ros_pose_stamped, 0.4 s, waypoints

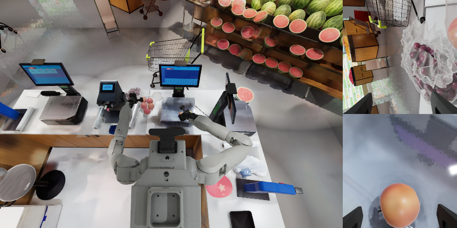R 584 -120 195, 55 37 -74, 57 -82 1, 75. L 804 365 218, 88 -9 -46, -46 2 -89, 59. Camera -111 -24 1471, 48 1 -88, 0 -100 -1
right_pose: {position: {x: 0.5835, y: -0.1201, z: 0.1952}, orientation: {x: -0.891, y: -0.280, z: -0.342, w: 0.102}}
right_gripper: {position: 0.0755}
left_pose: {position: {x: 0.8041, y: 0.3650, z: 0.2175}, orientation: {x: -0.582, y: 0.627, z: -0.390, w: 0.340}}
left_gripper: {position: 0.0592}

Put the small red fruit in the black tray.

right_pose: {position: {x: 0.5922, y: -0.1117, z: 0.1786}, orientation: {x: -0.893, y: -0.281, z: -0.336, w: 0.107}}
right_gripper: {position: 0.0762}
left_pose: {position: {x: 0.8042, y: 0.3652, z: 0.2178}, orientation: {x: -0.582, y: 0.627, z: -0.390, w: 0.341}}
left_gripper: {position: 0.0595}
